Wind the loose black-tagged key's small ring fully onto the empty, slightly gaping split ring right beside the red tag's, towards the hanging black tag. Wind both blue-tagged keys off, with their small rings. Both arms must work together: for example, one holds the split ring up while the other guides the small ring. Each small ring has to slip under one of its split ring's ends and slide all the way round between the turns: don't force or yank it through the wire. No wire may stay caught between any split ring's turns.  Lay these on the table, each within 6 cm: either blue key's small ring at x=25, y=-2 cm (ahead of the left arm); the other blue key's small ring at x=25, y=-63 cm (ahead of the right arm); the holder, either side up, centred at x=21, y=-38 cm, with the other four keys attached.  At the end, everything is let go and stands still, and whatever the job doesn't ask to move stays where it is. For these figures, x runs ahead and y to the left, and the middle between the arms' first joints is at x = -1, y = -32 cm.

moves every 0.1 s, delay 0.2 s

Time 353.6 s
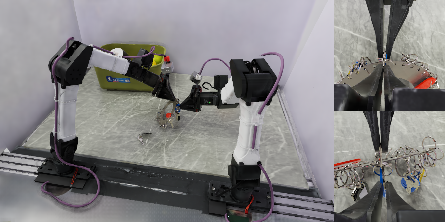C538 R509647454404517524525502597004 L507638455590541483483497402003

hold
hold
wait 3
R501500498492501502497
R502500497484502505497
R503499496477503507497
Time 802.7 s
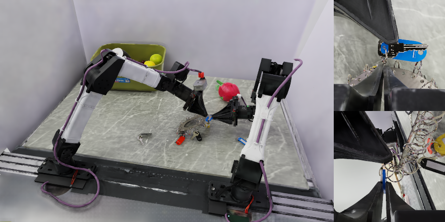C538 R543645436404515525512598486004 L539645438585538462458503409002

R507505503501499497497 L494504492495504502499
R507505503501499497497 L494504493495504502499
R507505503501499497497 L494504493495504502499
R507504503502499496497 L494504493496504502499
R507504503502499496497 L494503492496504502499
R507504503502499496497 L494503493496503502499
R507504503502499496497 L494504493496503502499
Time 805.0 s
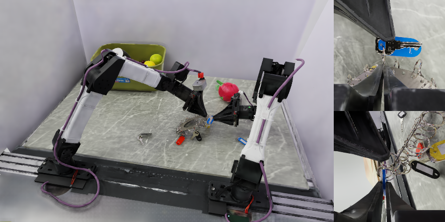C538 R544646435405516527517598503004 L539645437584537460456503410002

R506502499503499496497 L491504499496501503499
R506502499503499496497 L492504499496501503499
R506502499503499496497 L492504499496501503499
R506502499503499496497 L491504499495501503499
R506502499503499496497 L492504500496501503499
R506502499503499496497 L492504500496501503499
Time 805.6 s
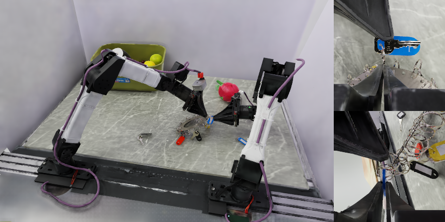C538 R544646435405516527517598505004 L539645437584537459455503411002

R506502499503499496497 L492504500496500503499
R506501499502500497497 L492504500496500503499
R506501499502500497497 L492504500496500503499
R506501499502500497497 L491504499496502503499
R506501500502500497497 L491504499496504503499
R507501500501500497497 L490504499496506503499
R507501501501500497497 L489504498496507503499
R506501501501500497497 L488504497495508503499
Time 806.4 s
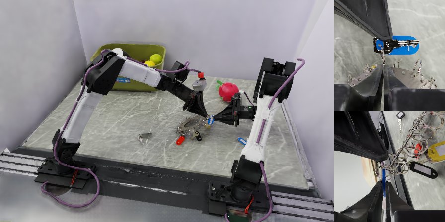C538 R544646436405516527518598505004 L539645437583537458454503411002

R506501502501500497497 L487505497495508503499
R507501502500501497497 L487505497495508504499
R507501503500501497497 L486505496495508504499
R507501502500501497497 L486505496495506504499
R507501502501501497497 L486505496494504504499
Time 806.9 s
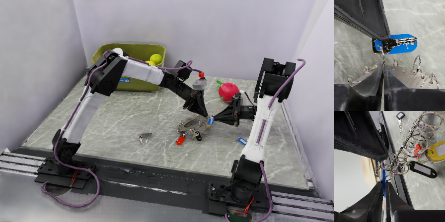C538 R545646436405516528518598505004 L539645437579537452446505416002

R506502502501500497497 L485506496493503505499
R506502502502500497497 L486506496493502505499
R506502502502500497497 L486506496492501506499
R506502502502500497497 L486506496492501506499
R506502502502500497497 L486506496493500506499
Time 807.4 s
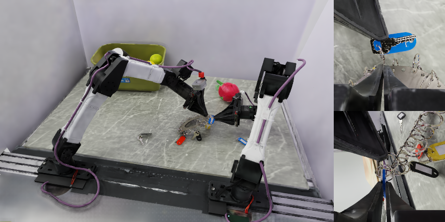C538 R545646436405516528517598503004 L539645437578537449443507418002

R507502502502500497497 L486506497493500506499
R507502502502500497497 L487506497493500506499
R507502502502500497497 L486506497493500506499
R506502502502500497497 L487506497493500506499
R506502502502500497497 L487506497493500506499
R506502502502500497497 L487506497493500506499
R506502502502500497497 L487506498493500506499
R506502502502500497497 L487506498493500506499
R506502502502500497497 L487506498493500506499
R506502502502500497497 L487506498494500506499
R506503502502500497497 L487506498494500506499
R506503502502500497497 L487506499494500506499
R506502502502500497497 L487506499494499506499
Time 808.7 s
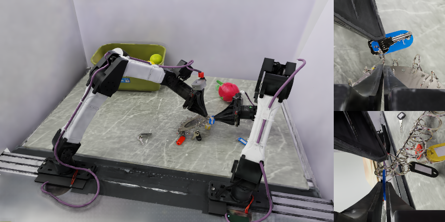C538 R545646436405516528517598503004 L539645436577536448442506419002

R506503502502500497497 L488506499493499506499
R506503502502500497497 L488506499494499506499
R507503502498501498497 L487506499494499506499
R507503502493502499497 L487505499494499506499
R507503502489503501497 L487505499493499506499
R507504502486503502497 L487504498493499506499
R507504501484503503497 L486504498493499506499
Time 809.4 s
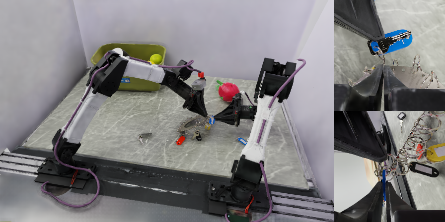C538 R545646436405516528517599501004 L539645436577536448442506419002

R507505501483504503497 L486504497493499506499
R507506501485503502497 L486504498494499506499
R507506501489502501497 L486505498494499507499
R506507500492502501497 L486505497494499507499
R506507499493501500497 L486505497494499507499
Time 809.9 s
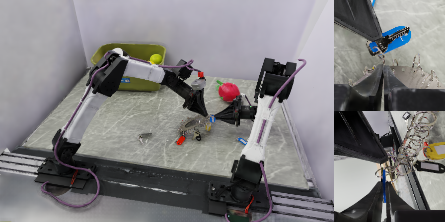C538 R545645437406516529514598489004 L539644436577536448442507419002

R506507499494501500497 L486505497494499507499
R506507499494501500497 L486505498494499507499
R506507499494501500497 L486505497494499507499
R506507499494501500497 L486505497494499507499
R506507499495501500497 L486505497494499507499
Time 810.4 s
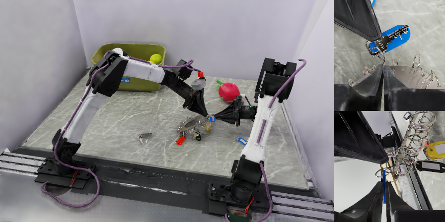C538 R545645437406516529513598487004 L539644436577536448442507419002

R506507499495501500497 L486505498494499507499
R506507499495501500497 L486505498494499507499
R506507499495501500497 L486505498494499507499
R506507499495501500497 L486505497494499507499
R506506500495501500497 L485506497494499507499
R507505501495501500497 L485507496494499507499
R507504501495501500497 L484508495494499507499
R508504502495501500497 L484509495494499507499
R508506502495501500497 L484507495494499507499
R508507502495501500497 L483505495494499507499
R508506502495501500497 L483506495494499507499
R508505502496501499497 L483507495494499507499
R508505502496500499497 L483507495494498507499
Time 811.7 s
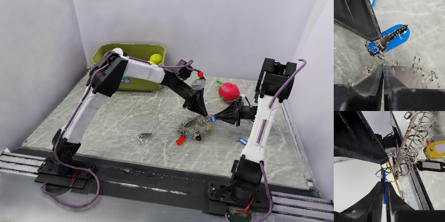C538 R545645437406516529513598486004 L539644436577535447442507419002

R508505502496500499497 L483506495494498507499
R508505502496501499497 L483506495494498508499
R508504502496501499497 L483505495493498508499
R508504502496501499497 L483505495493498509499
R508504502496501499497 L483505495493498509499
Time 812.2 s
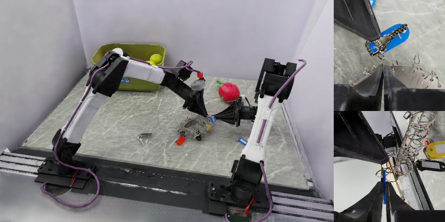C538 R545646437406516529513598485004 L539645436578535447442508419002

R508504502496501499497 L483505495493498509499
R508504502496501499497 L483505495493498508499
R508504502496501499497 L483505495493498509499
R508504502496501499497 L483505495493498509499
R508504502497501499497 L483505496493498509499
R508504502497501499497 L483505496493498509499
R508504502497501499497 L483505496493498509499
R508504502497500499497 L483505496493498509499
R508504502497501499497 L483505496493498509499
R507504501 L484505497493498509499
R507503500498500499497 L484506499493498509499
R506503498499500498497 L485506501493498509499
R506503497500500498497 L485507503493498509499
R506503496501500498497 L485507505494498508499
R507504495502499497497 L485509507494498508499
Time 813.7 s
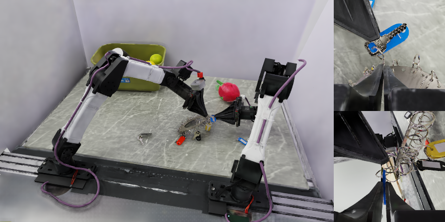C538 R545645437406516529512598485004 L539645436577535447441507419002

R507504494503499497497 L484509508494498507499
R508504493502499497497 L484509510494498507499
R507504493501499497497 L483509510495497507499
R507504494 L483509510495497508499
R507505494499499497497 L483510510495496508499
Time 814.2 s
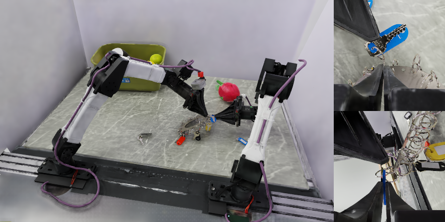C538 R546645436406515530513599489004 L539644436576534445440506420002

R507505494498499497497 L483510510495496508499
R507505494498499497497 L483510510495496508499
R507505494498499497497 L483510510495496508499
R507505494498499497497 L483510510495496508499
R507505494498499497497 L483510510495496508499
R507505494498499497497 L483510510495496508499
R507505494498499497497 L483510510495496508499
R507505494498499497497 L484510510495496508499
R507505494498499497497 L484510510494496508499
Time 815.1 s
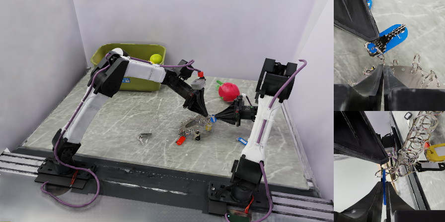C538 R546645436406515530513599491004 L539644436576534445439507421002

R507505494497499497497 L483510510494496508499
R500500500500500500497 L500500500500500500499
L500500500
L499500503
L498501503
L498501503
R501501499499500499497 L498501503498496500499
R501502498498500498497 L497502503496492500499
R501502498496499498497 L497502503495489500499
R501501496494499498497 L495498503494487501499
R501498496493499497497 L495495504493485502499
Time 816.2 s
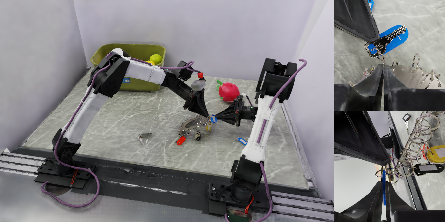C538 R546646437406515530513599492004 L540645436578532446441508420002

R502499496493499497497 L494495504492484504499
R502500496494499496497 L494496505492483504499
R502501496494498495497 L495498505491482505499
R502502496495498495497 L495499505493485505499
R502502496496498496497 L495499505494488505499
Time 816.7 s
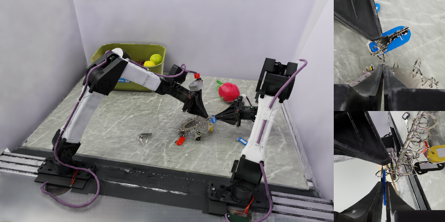C538 R546646436406517530514598488004 L539645435584526453450504414002

R502502496496498496497 L495499505496491505499
R502502496496498497497 L495499505497492504499
R502502496496498497497 L495499505498493504499
R502502496497498497497 L495499505499493504499
R502502496497498497497 L495499505499494504499
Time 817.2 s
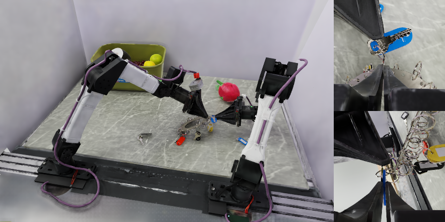C538 R546646436406518530515598486004 L539645435586525456455499411002

R502502496497498497497 L495499505499494504499
R502502496497498497497 L495499505499494504499
R502502496497498497497 L495499504500494503499
R502502496497498497497 L495499504500494503499
R502502496497498497497 L495499505500494503499
R502502496497498497497 L495499505499495503499
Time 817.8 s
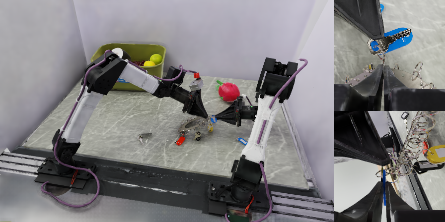C538 R546646436406518530515598486004 L539645435587526458456499410002

R502502496497498497497 L495499505499495503499
R502502496497498497497 L495499505499496503499
R502502495497498497497 L494499505499496503499
R503502494497498497497 L494499506499496503499
R504502493497498497497 L493499507499496503499
R505502493497498497497 L492499508500496503499
R506502492497498497497 L491500509500496503499
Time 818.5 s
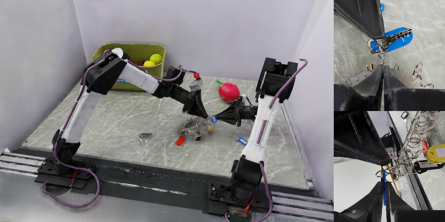C538 R546646436406518529515598486004 L539645435587526458457499410002

R507502492498498497497 L490500509500496502499
R508503492498498496497 L490500510500496502499
R509504492498498496497 L489501511500496502499
R509504494499498496497 L489502512500495503499
R508504494499499496497 L490502512500495503499
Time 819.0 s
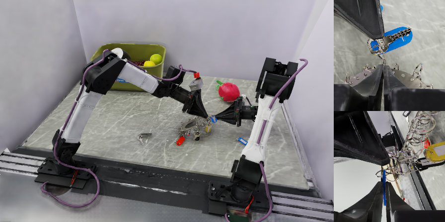C538 R546645435406518529514598485004 L539644435587526458456499410002

R507504495499498497497 L490503512499496503499
R507504496499499496497 L490503513499495503499
R507504496499498496497 L490503513500495503499
R507504496498499497497 L490503512500496503499
R507504496498499497497 L490504513499496503499
